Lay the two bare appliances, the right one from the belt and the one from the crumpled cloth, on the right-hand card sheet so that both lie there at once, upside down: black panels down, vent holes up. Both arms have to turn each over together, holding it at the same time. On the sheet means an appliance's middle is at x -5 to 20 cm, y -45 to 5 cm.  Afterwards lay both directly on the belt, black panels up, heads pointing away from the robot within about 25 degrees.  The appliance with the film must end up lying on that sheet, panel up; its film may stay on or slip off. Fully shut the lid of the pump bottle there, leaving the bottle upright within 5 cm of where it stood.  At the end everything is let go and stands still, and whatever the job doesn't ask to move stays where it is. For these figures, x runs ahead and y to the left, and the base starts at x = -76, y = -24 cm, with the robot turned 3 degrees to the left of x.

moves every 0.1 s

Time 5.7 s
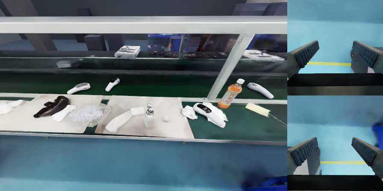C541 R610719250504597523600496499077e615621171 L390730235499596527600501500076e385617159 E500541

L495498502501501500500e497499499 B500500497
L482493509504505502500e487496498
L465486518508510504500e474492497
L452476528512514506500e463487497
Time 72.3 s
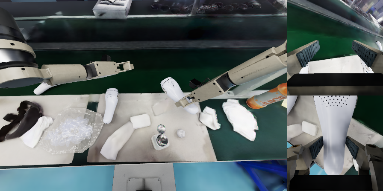C563 R539598291472596509583519552052e589482241 L480587327543563565588455486074e414489245 E500563

R477450495493516502490
R477451495493516502490
R477451496494516503490
R476451495494516503490
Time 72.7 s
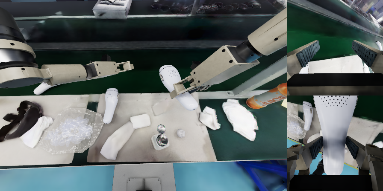C563 R528576287470595505592528526052e582478230 L480587328543563565588455486074e414489245 E500563

R476451495493516503490
R487473498496509502490
R498495501
hold
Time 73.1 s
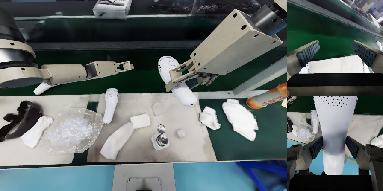C563 R523566287468595504594531515052e579477227 L480587328543563565588455486074e414489245 E500563

hold
R501495499499504501490e499499496
R502483499495516505490e499496489
R503467499490528510490e499494483
R503454501488534514490e499494478
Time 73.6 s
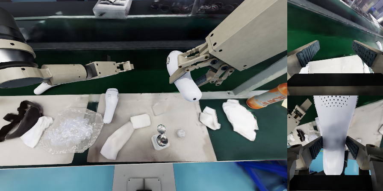C563 R524555286458591504589542480052e579476222 L480587328543563565588455486074e414489245 E500563

R502448503489533515490e499494477
R502452503491527514490e500495480
R502468502495516510490e500497487
R501488501499505504490e500499495
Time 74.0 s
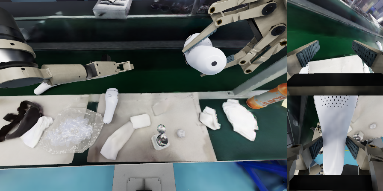C563 R524538287445583510568551448053e579474215 L480587328543563565588455486074e414489245 E500563

hold
hold
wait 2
L505501499500501498500e502502501
L519505494497502493500e499507508
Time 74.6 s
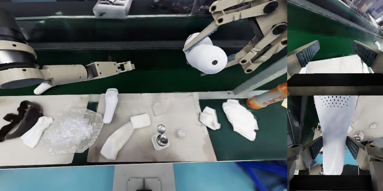C563 R524538287445583510568552448053e579474215 L482588327545562564586452486074e414491246 E500563

L534509488493504486500e494516518
L546509482490505478500e490524526
L553507477488505473500e487532531
L553502474485505470500e485540532
